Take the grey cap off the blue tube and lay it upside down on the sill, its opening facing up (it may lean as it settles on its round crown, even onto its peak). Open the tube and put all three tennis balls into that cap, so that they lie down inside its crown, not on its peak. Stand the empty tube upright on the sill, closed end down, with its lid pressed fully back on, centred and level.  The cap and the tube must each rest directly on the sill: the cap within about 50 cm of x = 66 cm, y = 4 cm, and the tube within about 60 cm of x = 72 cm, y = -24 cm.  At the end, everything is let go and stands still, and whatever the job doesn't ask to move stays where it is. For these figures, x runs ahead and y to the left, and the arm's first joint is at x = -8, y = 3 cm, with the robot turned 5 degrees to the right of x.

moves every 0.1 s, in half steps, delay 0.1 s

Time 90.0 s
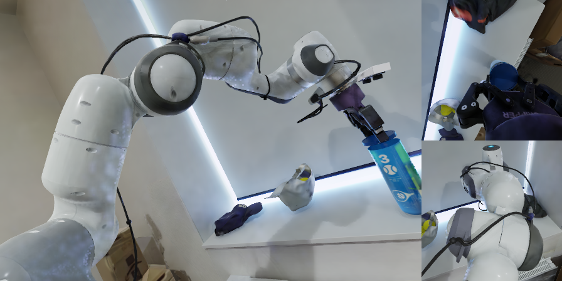C498 R607548395513599496467500405077e492462347

hold
hold
hold
hold
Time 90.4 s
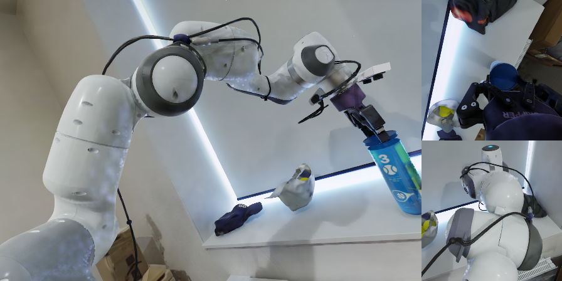C498 R608548394513599495468500405077e492463347

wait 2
R498504502
R500508502
R500512502
R500514502
R500512502
R500510502
R503508504
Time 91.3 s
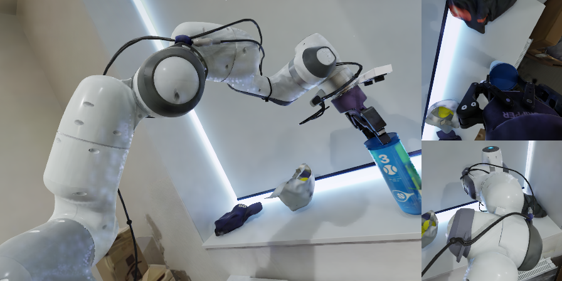C498 R608550394512599495468499405077e493463347

R503508504
R503510504
R503510504
R503512504
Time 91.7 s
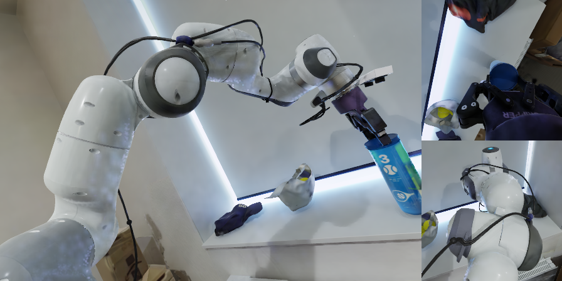C498 R608550394512599495468499405077e493464347

R503516504
R502518502
R500520502
R498522500
R494526501
R494524499
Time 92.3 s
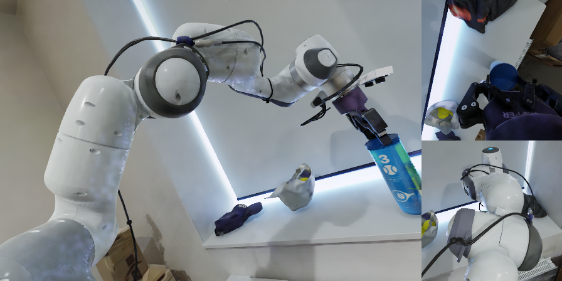C498 R608550395513599495468499405077e493464348

R494524499
R492524500
R492524500
R492524500
R492524500
R491522498
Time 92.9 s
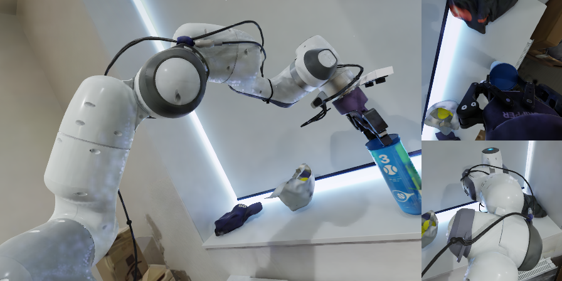C498 R608552395513599495468500405077e493464347

R491516498
R491512498
R491512498
R491512498
R491512498
R491512498
R491512498
R491512498
R491512498
R491512498
R491512498
R493506497500502502514
